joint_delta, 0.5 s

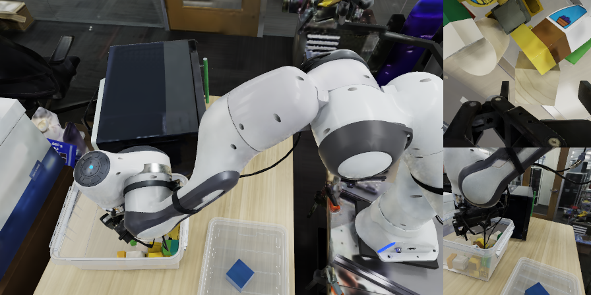R joints 13 40 -2 -89 -15 132 53, 710 100 70, 9 -21 -97, 52 84 -13, 77. Camera 396 413 849, 11 -59 -80, -98 -18 0

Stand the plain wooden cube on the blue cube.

R495535497512503531496499
